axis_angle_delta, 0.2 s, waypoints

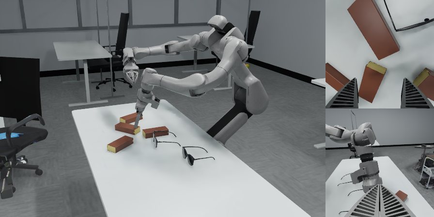R 483 -199 330, 14 93 -33, 99 -15 0, 0. L 488 -106 103, 12 -39 -91, 50 82 -28, 98. Camera 983 1685 861, -32 -88 -34, -94 35 0

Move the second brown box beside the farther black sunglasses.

right position: 0.0 0.0 -0.1
left position: 0.8 -2.7 0.3; rotation: 0.57 -0.35 -0.74 11.8; gripper: 9.9
